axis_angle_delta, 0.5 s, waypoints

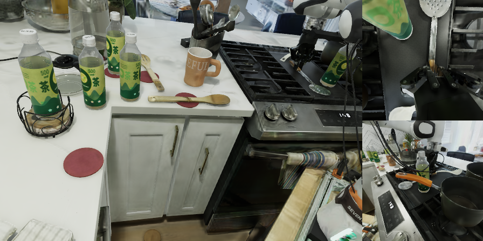R 410 -547 44, -15 13 -98, 65 76 1, 20. Camera 210 625 461, 44 -64 -63, -74 -66 15

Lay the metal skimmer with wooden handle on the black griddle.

position: 0.2 0.0 -0.4; rotation: -0.28 0.23 -0.93 0.5; gripper: 0.0
